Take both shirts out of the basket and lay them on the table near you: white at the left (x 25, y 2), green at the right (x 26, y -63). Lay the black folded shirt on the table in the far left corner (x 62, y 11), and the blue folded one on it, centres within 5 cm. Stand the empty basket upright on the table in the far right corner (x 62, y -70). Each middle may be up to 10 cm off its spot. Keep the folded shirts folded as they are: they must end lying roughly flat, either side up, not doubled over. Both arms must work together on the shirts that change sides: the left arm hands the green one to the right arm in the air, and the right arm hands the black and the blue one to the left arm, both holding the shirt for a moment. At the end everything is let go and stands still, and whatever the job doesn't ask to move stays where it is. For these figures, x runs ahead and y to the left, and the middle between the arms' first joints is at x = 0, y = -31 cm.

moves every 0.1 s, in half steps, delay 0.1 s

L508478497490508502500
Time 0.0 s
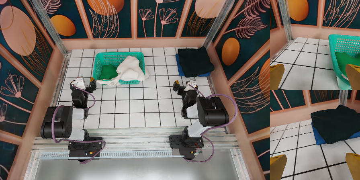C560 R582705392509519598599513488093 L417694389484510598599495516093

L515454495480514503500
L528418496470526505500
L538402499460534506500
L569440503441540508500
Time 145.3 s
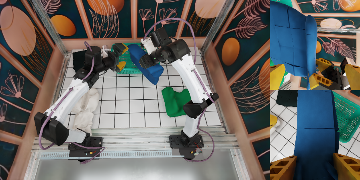C560 R515645387462579547578500563051 L489639390575521562516402515091

R501496496
R499502498
hold
hold
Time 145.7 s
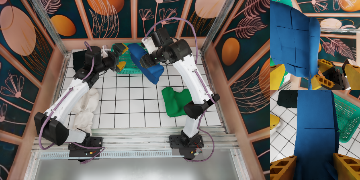C560 R515644386461579548577500563051 L490640391575522562516402515091

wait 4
L513506512
L528510524
L543514538
L547506547
L546492551506494498500
L544484552508494497500
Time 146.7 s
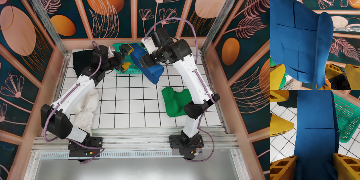C560 R515644386461579548577499563051 L499646396576526559519403518091

L541482549507494495500
L535486545507494495500
L520486533505492496500
L507484521505492496500
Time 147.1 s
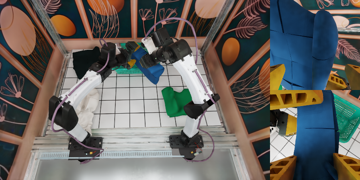C560 R515644386461579548577499563051 L505647401576525560519403517091

L498478513505494496460
L496478512504494494460
L496478512504496494460
L496480512502496495460
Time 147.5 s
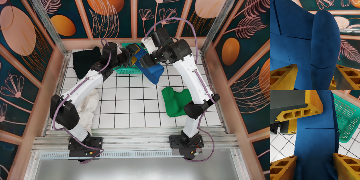C560 R515645386461579548577499564051 L505645402576523561518403515034

L495484510503496497460
L496498508500496500476
L496502506498496501484
L496502506500498500484
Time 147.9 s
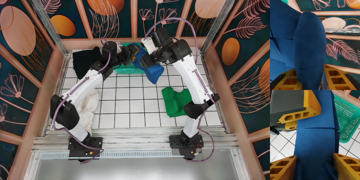C560 R515644386461579548577499564051 L505644402576522561516402515016

L496502506500498500484
L499502504
hold
hold
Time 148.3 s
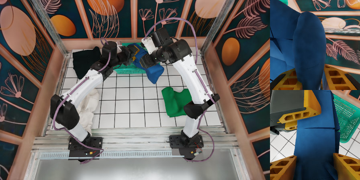C560 R515644386462579548577499563051 L505644402576522562516402515016

hold
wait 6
R499502498498500501529
R499502498498500501529
R499502498498500501522
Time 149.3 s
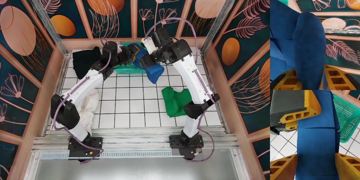C560 R515644386462579548577499563078 L505646404574523563517403516016

L501492491
L502486487
L502486487
L502486489
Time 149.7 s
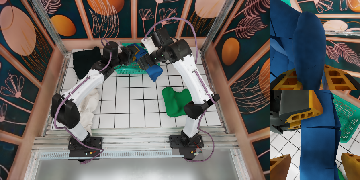C560 R515644386461579548577499564079 L505646404574524563517403517016

L500486489
L500486489
R515488484503506501500 L500486489
R530472466504510505500 L500486489
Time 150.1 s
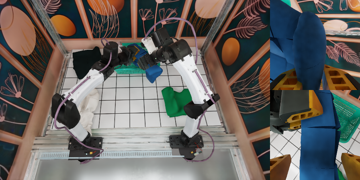C560 R515645386462579548578500563079 L505646404574524563517403516016

R554470455508508499500 L499488492
R573464450515506495500 L498488494
R574492475514498486500 L474490509502492499490
R565526504513490478500 L448494527500482500490
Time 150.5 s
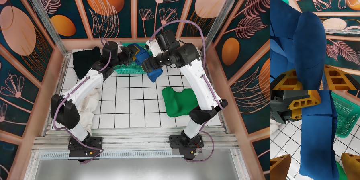C560 R522640377461578550578499563079 L505644403575522562517403515016

R548560538511484473500 L409494550500468500490
R530578553511478471500 L383496565498458501490
R518576557514472474500 L369498573496452501490
R510568558515470477500 L363502575494450502490
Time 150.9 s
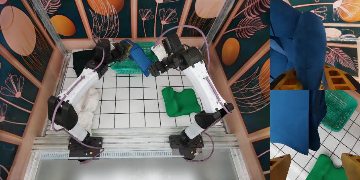C560 R530653382470583547573489567079 L490641410566520573514402515016

R499564562516464479500 L364506572494450500490
R490566565513462478500 L361502569494450500490
R479576571511456477500 L361498567497452497490
R471590574506454475500 L360496565499452496490
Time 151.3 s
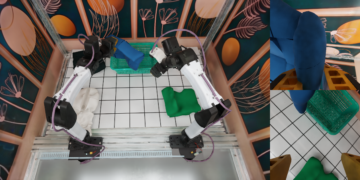C560 R530664391471584545558478578079 L466641421546522586511402519016

R466594572503452473500 L358498566499454496490
R462590571502450471500 L358502566501456496490
R457580571503448473500 L356508567501458496490
R452568575506446475500 L357520570499460496490
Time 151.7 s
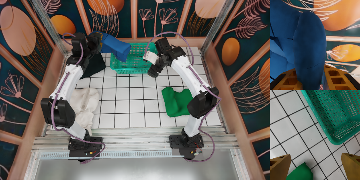C560 R525679402474589537536474590079 L444639427529520594507402519016

R451564571505444477500 L356526573499462496490
R452570566502444476500 L356522573501462496490
R458572549498448475496 L360520572505462496490
R466574529493454475500 L363520573507464495490
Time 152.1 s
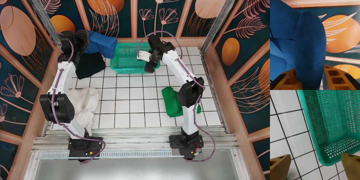C560 R518687416474590535512467594077 L423642435513521597504402520016

R480554503491466480500 L376532581507466495490
R489536487490478484500 L383542587507468495490
R496524478490486489500 L402556593507472495490
R498520482492490490500 L415568594508474497490
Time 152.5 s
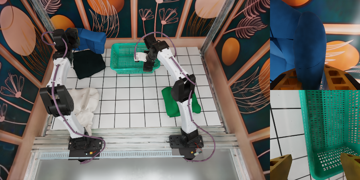C560 R516689417475591532503467594076 L407648446502519598501402519016

R498524484491492493500 L428572594508478497490
R498526484491492493500 L434572594509478497490
R498524488491494493500 L438564586509480497490
R499520492494496496500 L440556577509480497490
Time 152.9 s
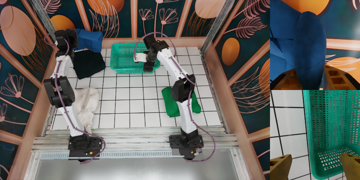C560 R516692416476593529499470595076 L401659458497518598500402518016

R501510496 L453536551509482497490
R503502497 L463520533508484497490
R503502497 L471510519508486497490
R503502497 L474506518508488497490
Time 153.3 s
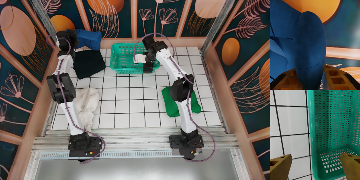C560 R516693415477593528498471596076 L399661461495516599500401516016

L474512518505488496490
R500496500 L476514517505488496490
R501490502 L478518514503490497490
R499490503 L484520510499494498490
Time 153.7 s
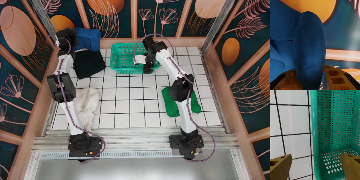C560 R516694415477594527497472596076 L397661463492514599499401514016

R499490503 L489514506
R499490503 L496502501
R499490503 L502494499
R499490503 L504494499
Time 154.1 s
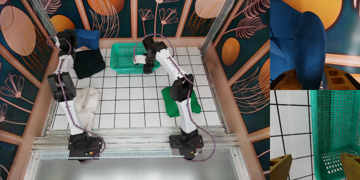C560 R516694415477594527497472596076 L395663463490515598498401514016

R499490503 L504496499
R499490503 L504498499
R501492502 L504498499
R499492503 L504498499
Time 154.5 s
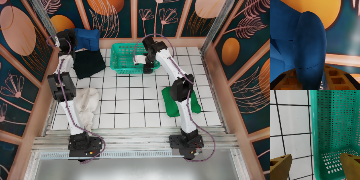C560 R516694415477594527497472596076 L395663463490514598498401514016

R499492503 L504500499
R499492503 L504498499
R499492503 L504500499
R501492502 L504498499
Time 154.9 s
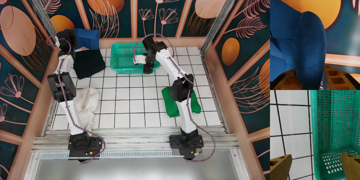C560 R516694415477594527497472596076 L395663463490514598498401514016

R499492503 L504498499
R499494503 L504500499
hold
hold
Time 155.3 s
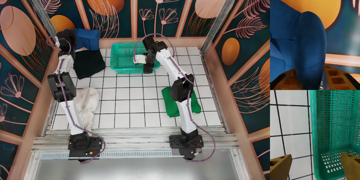C560 R516693415477593527498471596076 L395663463490514598498401514016

hold
R496518506 L500524506497500499490
R491536510499500498500 L497550514496500499490
R488560515 L494580513491500499490
R485578516494502496500 L491610510487498498490
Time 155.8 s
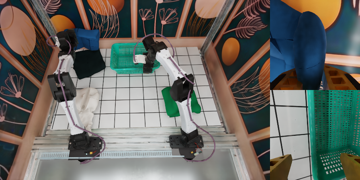C560 R515694416476593529498469595076 L395664464490515598498401515016

R481596519492500495500 L491616480482498498490
R478608523491502493500 L490612448480498499490
R481622519488502491500 L489596423478496499490
R485622516486502490500 L492556407481498500490
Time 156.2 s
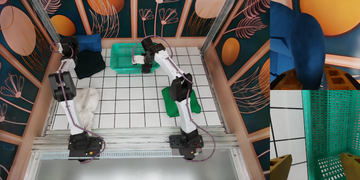C560 R512700419475592530497469595076 L394683459489526596495404526016

R493598509488502491500 L496528406485498501490
R498578505491504493500 L496516406488500502490
R499564503491504493460 L497530410484500502490
R502562499491504493460 L498548411479502501490
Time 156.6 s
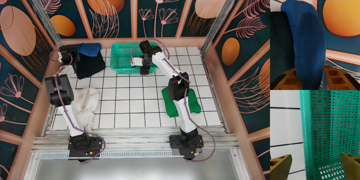C560 R511705421476592529497469595058 L394688445488535593494406534016

R503560497488504491460 L499566415477502500490
R503560497488502491463 L502580416472504499490
R505556496490502491472 L503588420470504498490
R505544496493502492488 L505592426470504498490
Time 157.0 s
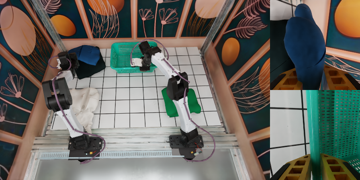C560 R510707421476593529497470595013 L393696434488543589493410543016

R507544495491502493488 L509594431471504498490
R504544494491502493488 L511594436473506497490
R504544494492502495490 L511592443475506496490
R504544494492502495490 L509584448478504497490
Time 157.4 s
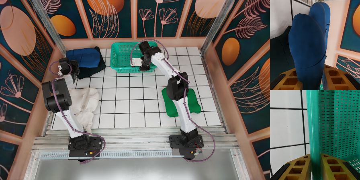C560 R510707421476593529497470595013 L393707426488553584492415553016

R504544494491502493490 L509566459482504498490
R506544494491502493490 L507552468486504497490
R504544494492502495490 L506540475489504498490
R506542494492502495490 L506538476489504498490
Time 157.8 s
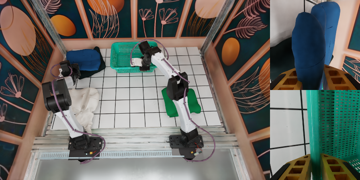C560 R510707421476593529498470595013 L393710425489555583492416554016

R506542494491500493490 L506538476489504498490
R506544494491500493490 L506538476489504498490
R506542494491500493490 L506536476490502497490
R506542494491500493490 L507528483491502499490
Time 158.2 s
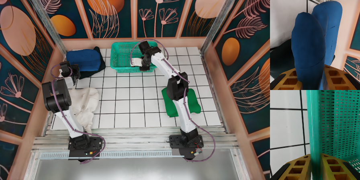C560 R510707421476593529498469595013 L393713423489557581493418557016

R506542494491500493490 L505516492
R506542494491500493490 L503506497
R506542494491500493490 L504506499
R506542494491500493490 L504506499
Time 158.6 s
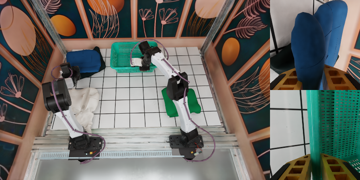C560 R510707421476593529498469595013 L393714422490558581493419558016

R506542494491500493490 L502506499
R506542494491500493490 L502504499
R506542494491500493490 L502504499
R506542494491500493490 L502504499
R506542494491500493490
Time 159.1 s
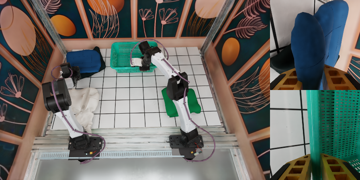C560 R510707421476593529498469595013 L394714422490559580493419559016

R506542494491500493490
R506542494491500493490
R506542494491500493490
R506542494491500493490
R504514494495500498490 L514500503502496499490
R503486497498500501490 L528500507502492499490
R527452499503500503490 L523500505502490499526
R551420501507500508490 L518500504502492499526
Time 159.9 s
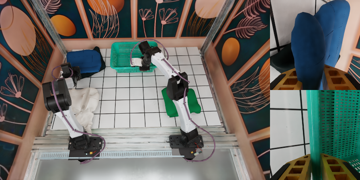C560 R510707421476593529498469595013 L396715422491559580493420559020

R596422501506500506490 L503498501502492499522
R638422499506500506490 L489498498503488501500
R665424502506500506490 L489498498503488501500
R664426507508500505490 L489498498503490501500
